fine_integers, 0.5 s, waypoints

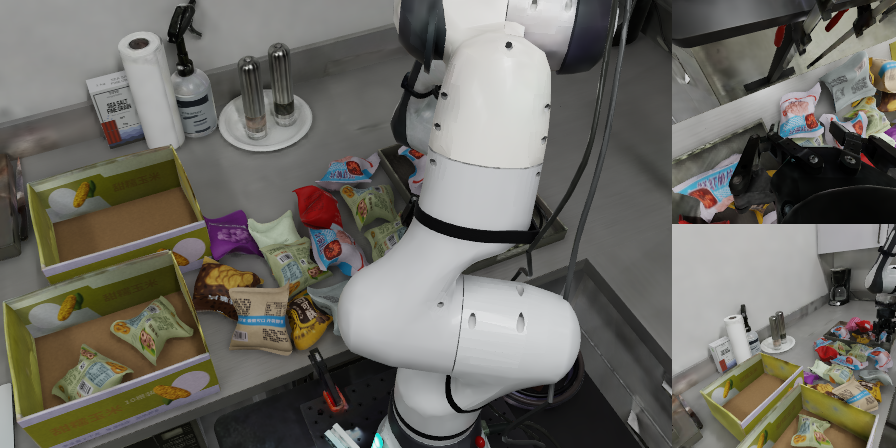R 355 -202 96, -12 36 -92, 40 87 29, 84. Camera -301 267 1103, 59 -25 -76, -40 -92 -1
35473,-20168,9623,-5604,-28508,-5021,8406

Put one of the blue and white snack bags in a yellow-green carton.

35229,-20210,9727,-5320,-28684,-5063,8413
